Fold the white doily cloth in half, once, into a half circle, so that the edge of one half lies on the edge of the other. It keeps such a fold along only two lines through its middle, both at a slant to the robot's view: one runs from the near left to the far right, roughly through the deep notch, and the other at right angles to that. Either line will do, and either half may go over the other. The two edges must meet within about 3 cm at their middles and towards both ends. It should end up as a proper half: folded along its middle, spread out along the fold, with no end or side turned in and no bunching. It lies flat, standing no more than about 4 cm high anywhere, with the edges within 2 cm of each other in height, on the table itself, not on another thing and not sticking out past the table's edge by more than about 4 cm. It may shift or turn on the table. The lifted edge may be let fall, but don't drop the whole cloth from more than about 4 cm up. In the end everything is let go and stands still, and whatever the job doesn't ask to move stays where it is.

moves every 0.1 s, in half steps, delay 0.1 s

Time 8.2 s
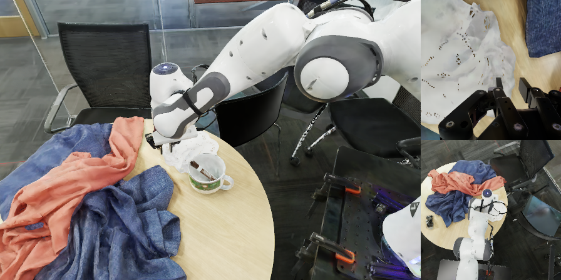C545 R462678413489599505408491463032e557553358

R486520503
R487518505
R489518504
R489514504
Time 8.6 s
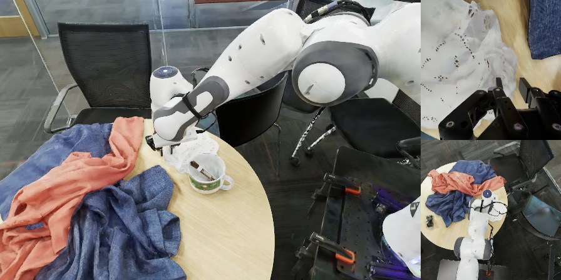C545 R461681413489599505408491463032e556555358

R489510504
R489508504
R488506502
R490504501
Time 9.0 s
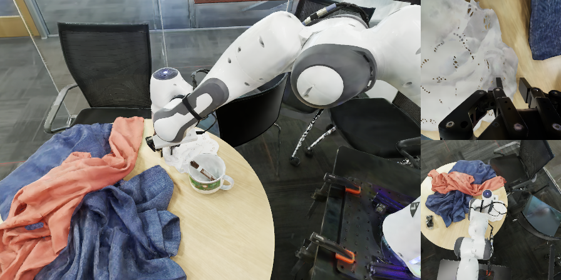C545 R461682413488599505408491463032e556556359

R492504501
R494504500
R496502499
hold
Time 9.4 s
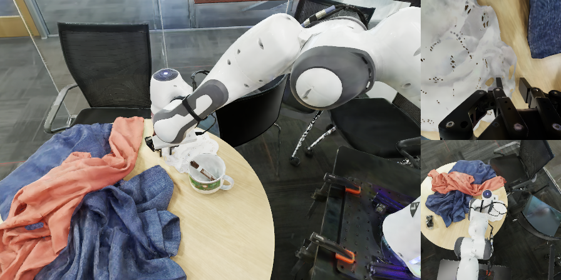C545 R460682413487599506408490463032e556557359

hold
hold
hold
hold
R502500499500500500468
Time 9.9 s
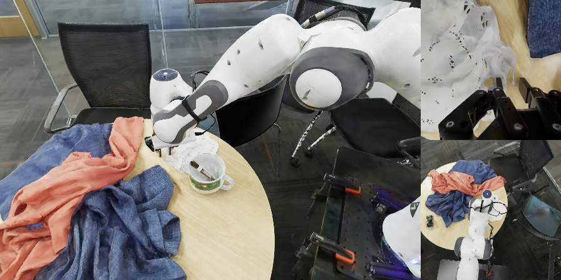C545 R460682413487599506408490463032e556557359

R502500499500500500468
R502500499500500500471
R502500499500500500481
R504500499499500498490
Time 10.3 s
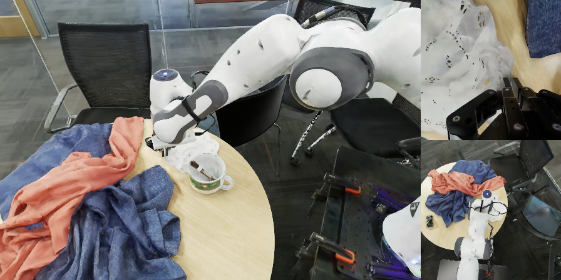C545 R460682413487599506408490463009e556557359

R503500501500500500492
R503500501500500500492
R503500501500500500492
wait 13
R502474499486498496492
R504452499471496496492
R505422502460488495492
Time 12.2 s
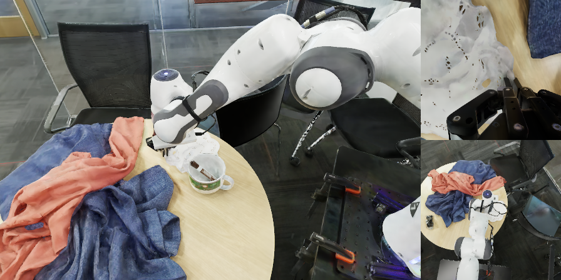C545 R460682413487599504407489464008e557557360

R506398511454480497492
R513382519456476503492
R520378520460472508492
R535384528469470507492
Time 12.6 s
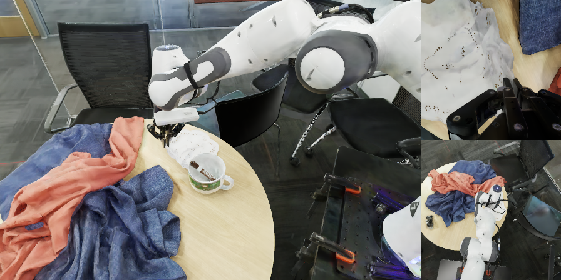C545 R463668416488597480411481459008e562556367

R547392532476470504492
R556414537484472502492
R561430540487474500492
R553450530491478499492
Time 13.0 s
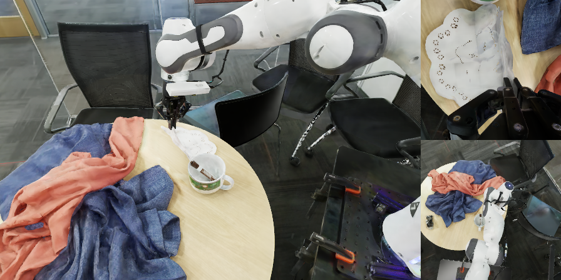C545 R470656422489595471416476451008e567553373

R556476533494480500492
R562494537496478499492
R558502532497480499492
R559522534499482498492
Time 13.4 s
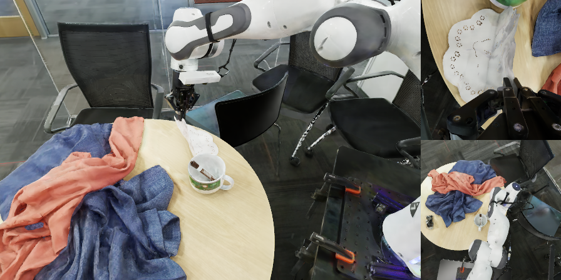C545 R478653430491594468422473444008e571552376

R559544534501484497492
R550548527501484496492
R549562531503482497492
R546570535506480500492
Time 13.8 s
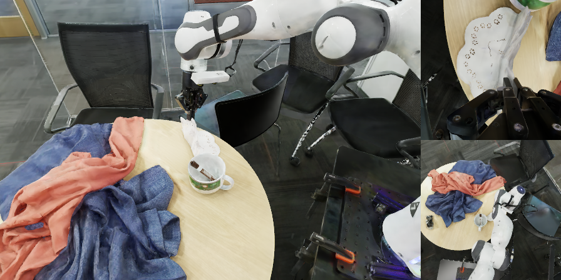C545 R486659434492594466425472440008e573554379

R541564537509482501492
R535562534512480504492
R532556529513478506492
R528548524513478506492
